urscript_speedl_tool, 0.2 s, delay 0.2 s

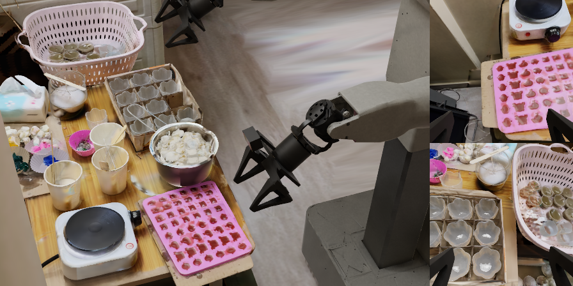R -127 991 1499, -80 58 -17, -32 -16 93, 90. L 64 1007 956, -72 62 -31, -29 14 95, 89. Base. Head -9 58. Camera 1173, 0 68 74, 100 0 0

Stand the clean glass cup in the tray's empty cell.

speedl(in_tool([0.000, 0.000, 0.000, 0.00, 0.00, 0.00]), a=5) # right
rq_move(2) # right
speedl(in_tool([0.000, 0.000, 0.000, 0.00, 0.00, 0.00]), a=5) # left
rq_move(2) # left
set_base([0.048, 0.008, 0.00])
set_head([0.00, 0.00])
